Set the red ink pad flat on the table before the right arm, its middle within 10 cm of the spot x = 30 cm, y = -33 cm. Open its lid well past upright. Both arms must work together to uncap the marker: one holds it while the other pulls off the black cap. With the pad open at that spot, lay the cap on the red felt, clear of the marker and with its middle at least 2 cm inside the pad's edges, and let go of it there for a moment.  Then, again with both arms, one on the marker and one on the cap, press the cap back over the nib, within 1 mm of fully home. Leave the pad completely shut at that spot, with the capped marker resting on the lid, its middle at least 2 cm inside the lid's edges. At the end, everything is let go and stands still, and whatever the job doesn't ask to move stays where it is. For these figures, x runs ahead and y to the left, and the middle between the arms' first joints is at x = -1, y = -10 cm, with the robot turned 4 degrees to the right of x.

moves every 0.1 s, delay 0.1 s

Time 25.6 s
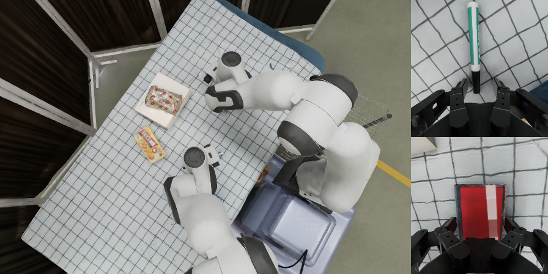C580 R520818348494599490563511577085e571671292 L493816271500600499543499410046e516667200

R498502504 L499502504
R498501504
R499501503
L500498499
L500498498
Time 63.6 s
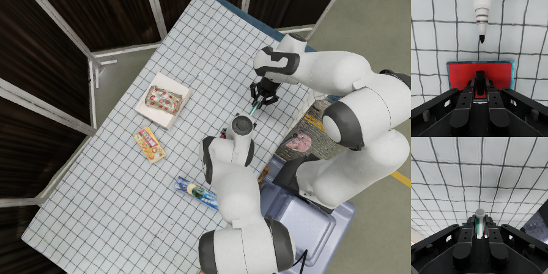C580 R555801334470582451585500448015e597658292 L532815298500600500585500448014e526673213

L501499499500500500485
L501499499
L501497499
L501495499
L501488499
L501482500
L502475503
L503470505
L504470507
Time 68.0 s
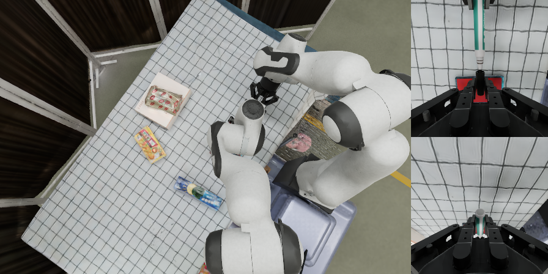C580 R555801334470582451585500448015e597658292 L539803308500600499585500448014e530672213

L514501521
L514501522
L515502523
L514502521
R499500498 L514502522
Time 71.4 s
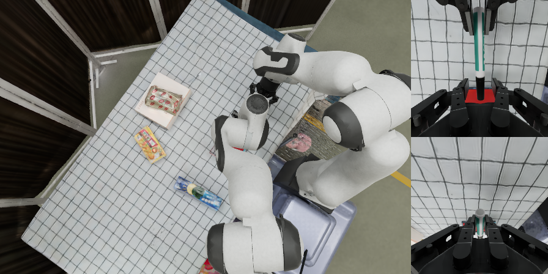C580 R555800333470581450586500449015e597658291 L543802314501600501586500448041e531674214

R505501509 L476476464507500495500
R506500512 L468476447513501491500
R507499514 L462481432518502488500
R508498515 L456486422520502488500
R507498514 L458492424519502489500
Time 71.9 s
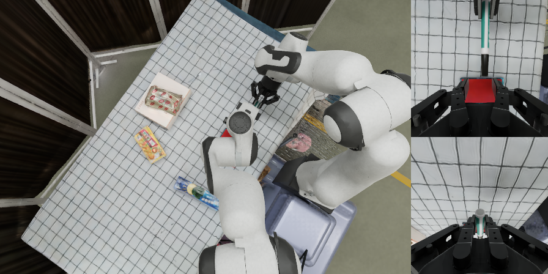C580 R556800335469581451585500447015e597658292 L535796306512598517586498449042e526666204

R506499510 L467496437514501494500
R506499509 L474500447512502496500
R505500506 L482500460511502497500
R505500506 L482504460512502495500
R506501505 L484505466511502495500
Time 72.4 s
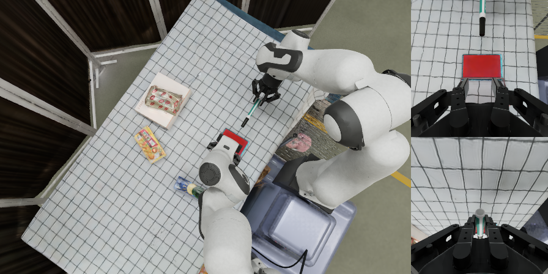C580 R557799337469582452584501446015e598658292 L524793286522591536586500449042e517659185

R506501505 L479509459514501491500
R506501505 L481522462517501488500
R506501505 L484534464519501485500
R505501505 L500542482516502486500
R505502504 L516544501512503488500
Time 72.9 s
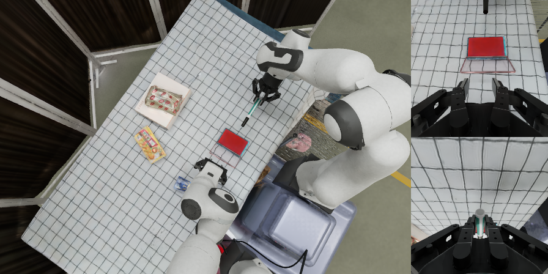C580 R557799338469582452584501446015e598658292 L512798271525584549587503450042e496666171

R503503502 L525538515507503492500
R501504500 L526531520503503496500
R500504499 L519523519501503499500
R499504499 L512517515500504501500
R499504500 L506514508500503502500
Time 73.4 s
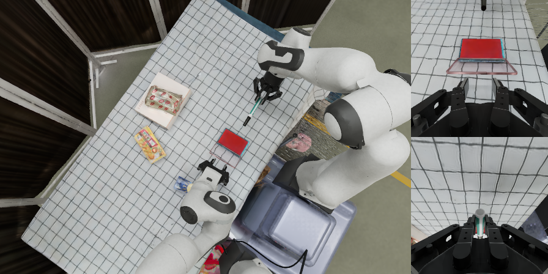C580 R558799338470582451585500448015e598658292 L517808274533576556587499450042e476687169

R499503501 L502512503
L502512499
L503512498
L503512498
L504512498
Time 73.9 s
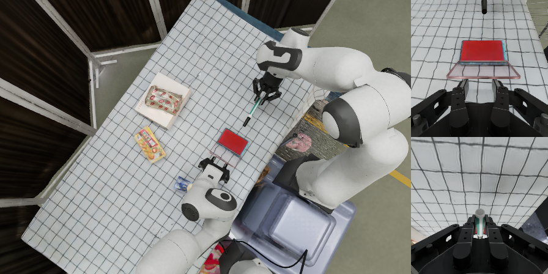C580 R558800339470582451586500448015e597659293 L518808276532576556587500450042e476687172

L504511499
L503507501
L502504503
L500501503
hold
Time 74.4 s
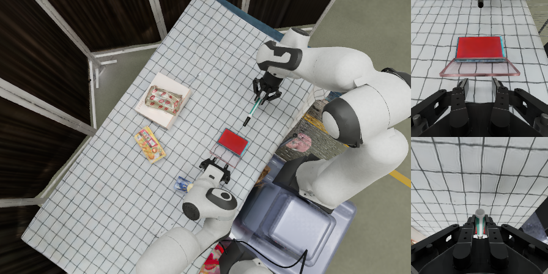C580 R558800339470582451586500448015e597659293 L519811275533577555586500449042e475689174

L499499500
L499499499
L499499498
L499499498
L499499498
L499499498
L499499498
L499499498
L501494500
L502489502
L503484504
L503481504
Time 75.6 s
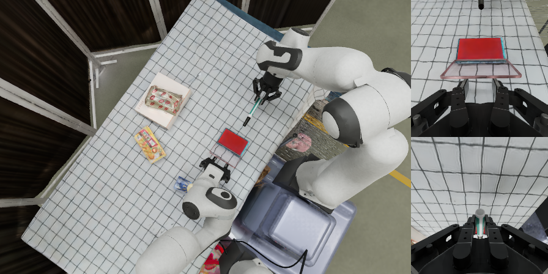C580 R558800339470582451586500448015e597659293 L519810276533576556585501448042e475690174

L503480504
L503480502497499499500
L505481502496499499500
L506481501494499499500
L507482503493498500500
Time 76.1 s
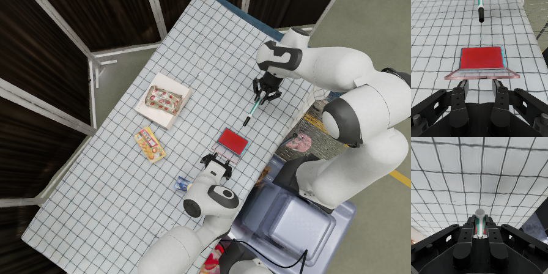C580 R558800339470582451586500448015e597659293 L520805280533575557585503447042e477686174

L508483504492498501500
L510487508491498502500
L512491512491498502500
L514494516490498503500
L514498518490498503500
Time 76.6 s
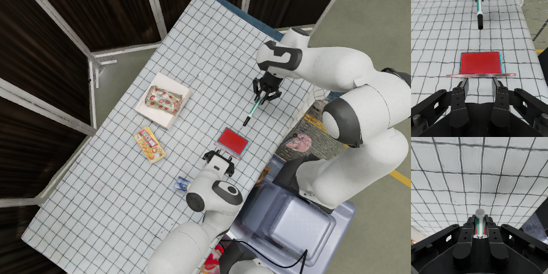C580 R558800339470582451586500448015e597659293 L523800282532579553584502446042e486677179

L513501519490497503500
L512503520490497504500
L512504521491497503500
L513504522493497503500
L514505522495496501500
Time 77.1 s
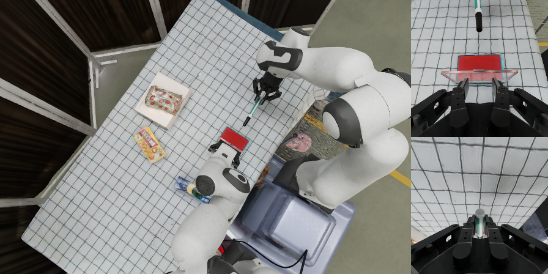C580 R558800339470582451586500448015e598659293 L527803289528585545584502445042e499671192

L514507521496496499500
L514511521497496498500
L514514521497496497500
L514515520498496497500
L514515518498496496500
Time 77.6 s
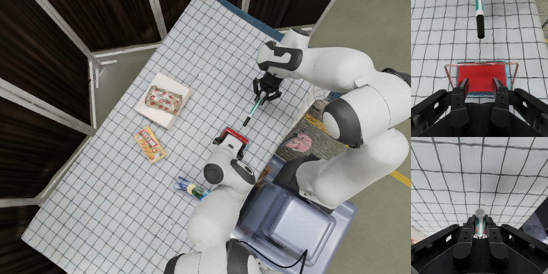C580 R558800339470582451586500448015e598659293 L530807296525587543584503445042e506672201

L512515515499496496500
L510514513499496496500
L508512511499496497500
L507510510499496498500
L506508509500496498500
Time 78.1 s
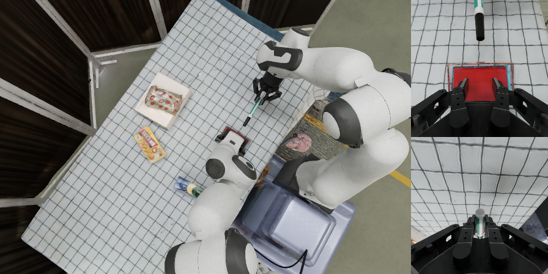C580 R558800339470582451586500448015e598659293 L533811299526587542584501445042e506676206

L506506508500496498500
L505505507500497498500
L505504507500497498500
L505503507500497499500
L505503507
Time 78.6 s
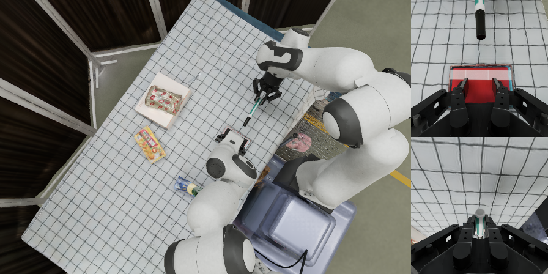C580 R558800339470582451585500448015e598659293 L533813300526587542584501446042e505678207

L505504506
L505505506
L504504506
L504503506
L504504505
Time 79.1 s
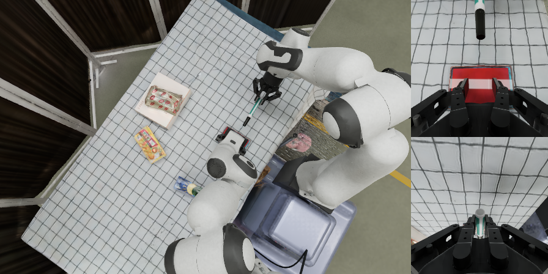C580 R558800339470582451585500448015e598659293 L533814300526587543584501446042e505679208

L504504505
L504504505
L504504505
L504504503
L503504501
L502504499
L501503498
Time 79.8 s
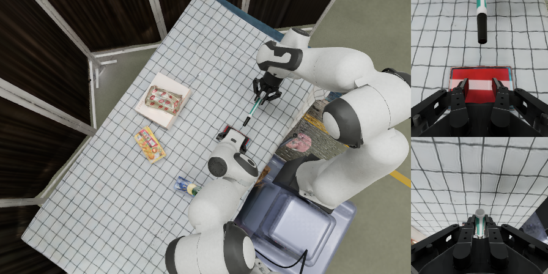C580 R558800339470582451585500448015e598659293 L534814302525586543585501448042e506679209

L501503498
L501503498
L501503498
L501503498
L501503498
L501503498
L500503498
L500503498
L498487494
L495471490498500499500
L484457473494500502500
L474444456489501505500
R494502490 L461440437485501510500
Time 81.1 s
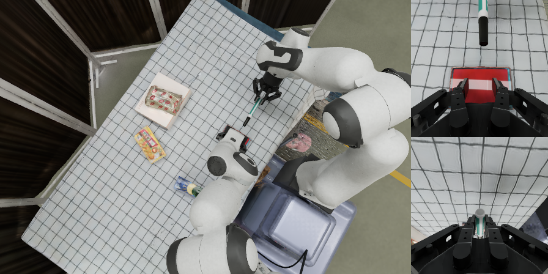C580 R558800339470582451585500448015e597659293 L533811301526587542586499449042e509676206

R487505479 L454441422481501514500
R478508465 L454444414480501517500
R473510455 L456449411479500517500
R471510450 L458455410479500516500
R471509449 L458460410479500515500
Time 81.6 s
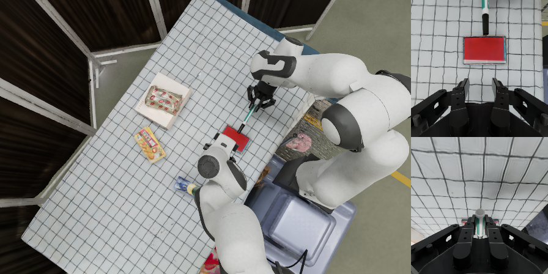C580 R551803329470582451586501448015e596658291 L518794282515596523585499448042e529657189

R472511451 L463468420481500513500
R473513453500502499490 L468474430484499512500
R482515467 L476481444488499510500
R490516480 L482487454490499508500
R497514493 L487492463492499506500
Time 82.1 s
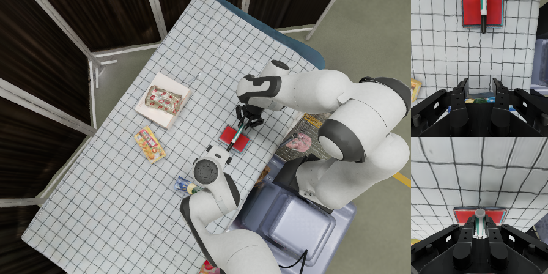C580 R541808311470582451585501448015e592658286 L508784264505600506585499448042e540651174

R500514501 L490495468493499505500
R501514503 L491496472494499505500
R500514503 L491497473495499505500
R500512503 L491496473495499505500
R499510503 L492496473495499505500
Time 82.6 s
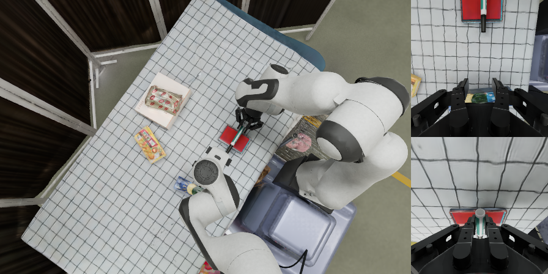C580 R541810310469582452584500446015e590658286 L507784261504600504585499448042e541651173

R498508503 L493495477496499504500
R498507504 L495494485498500504500
R497507504 L498493493
R497507504 L501495499
R497506504 L502498502
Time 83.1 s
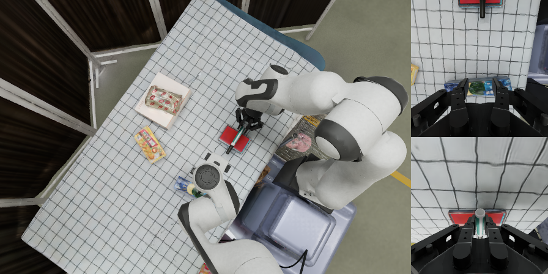C580 R541811310470582452585500447015e590659287 L505783255500600499586500448042e544650170

R498504503 L501501503
R499502502 L500503503
L499503503
L499503503
L499503503
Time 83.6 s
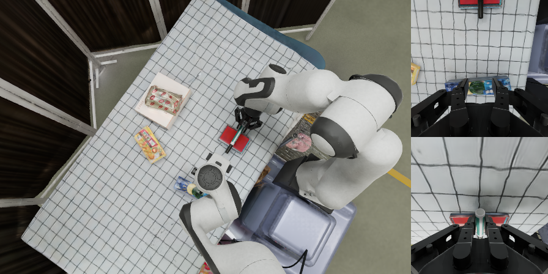C580 R540813311470582451585500447015e588660289 L505782255499600500585501448042e545650168

R500498499 L500503503
R500498498 L500503503
R500498498 L500502503
R500498498 L499501504
R500498499 L499500504
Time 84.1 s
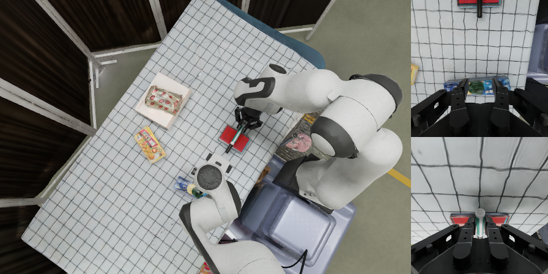C580 R540813311470582451585500447015e588660289 L505783254499600499585500448042e545650169

L498499504
L498499503
L499499502
hold
hold
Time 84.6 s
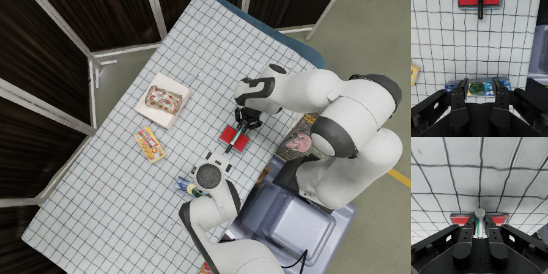C580 R540813311470582451585500447015e588660289 L505783255500600499585500448042e544650169

R500498499500500500514
R501498499500500500506
R501499499500500500506
R501499499
R501499500
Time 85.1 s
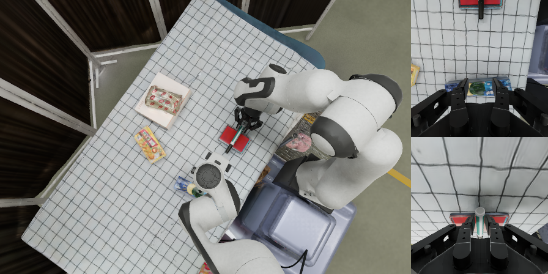C580 R540812311470582451585500447021e588660289 L505783255500600500586500448042e544650169

hold
R501499500500500500521
R501499500500500500521
R504490505500500500520
R507482510500500500506
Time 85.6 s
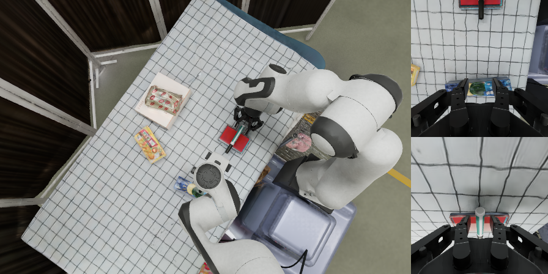C580 R540812311470582451585500447036e588660289 L505783255500600500586500448042e544650169

R511470515502500498500
R515461519505500496500
R516454518510500492500
R515450513515500489500
R513456506516501488500
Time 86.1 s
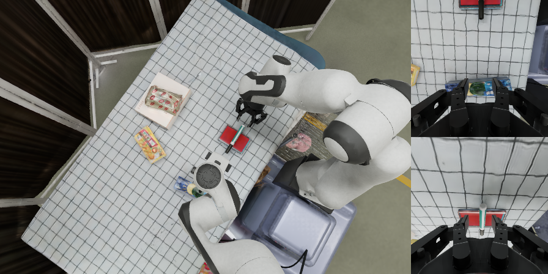C580 R543802318472585455585500448042e596656283 L505783255500600500586500448042e544650169

R510464502517501489500
R507479498512500493500
R505491496508500495500
R504500498505500496500
R504505501504500496500
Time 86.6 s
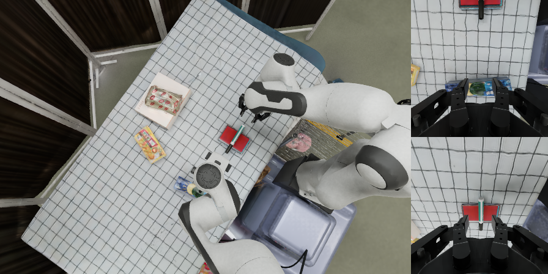C580 R545790319478592467585501447042e608650271 L505783255500600500585500448042e544650169

R503506502503500496500
R502505502503500496500
R500504501502500497500
R499503500
R499502500
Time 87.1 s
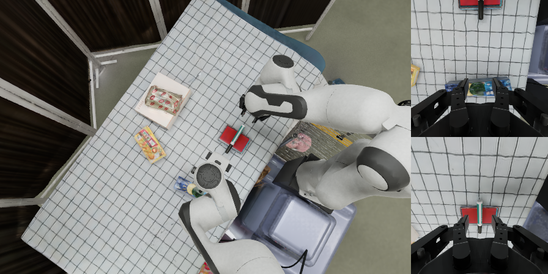C580 R546791319480593469585500447042e609650270 L505783255500600500585500448042e544650169

R500502501
R501502501
R501502501
R501502501
R501502501
R501501502
R500501502
hold
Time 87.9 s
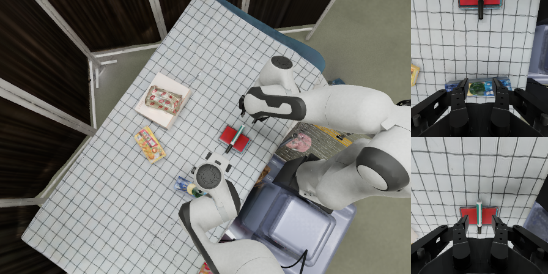C580 R546791319481593470585500447042e608650270 L505783255500600500585500448042e544650169

hold
hold
R499499502
R499499502
hold
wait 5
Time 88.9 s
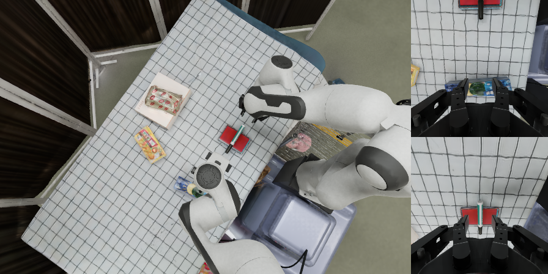C580 R546791319481593470585500447042e608650271 L505783255500600500585500448042e544650169

hold
hold
hold
hold
hold
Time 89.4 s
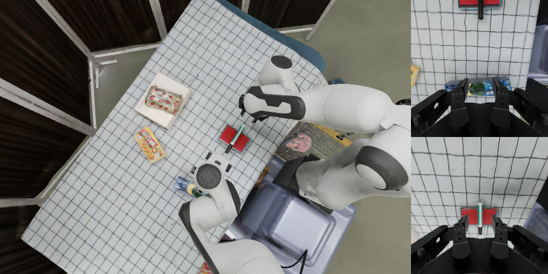C580 R546791319481593470585500447042e608650271 L505783255500600500585500448042e544650169

done
